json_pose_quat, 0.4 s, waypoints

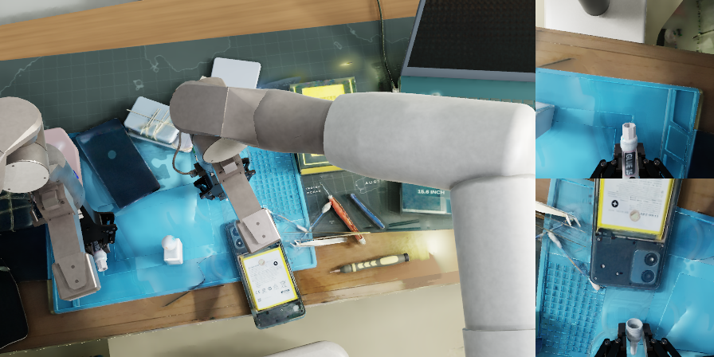R 443 -49 29, -2 -1 -100, -18 98 -1, 18. L 400 162 33, -27 -2 -96, -9 100 0, 15. Camera 136 -36 969, 31 -8 -95, -25 -97 0
{"right": {"position": [0.443, -0.049, 0.029], "rotation": [0.008, 0.092, -0.996, 0.006], "gripper": 0.018}, "left": {"position": [0.400, 0.162, 0.033], "rotation": [0.136, 0.045, -0.990, 0.006], "gripper": 0.015}}

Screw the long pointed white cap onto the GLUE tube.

{"right": {"position": [0.444, -0.048, 0.058], "rotation": [-0.015, 0.079, -0.997, 0.005], "gripper": 0.000}, "left": {"position": [0.406, 0.139, 0.059], "rotation": [0.134, 0.058, -0.989, 0.013], "gripper": 0.000}}
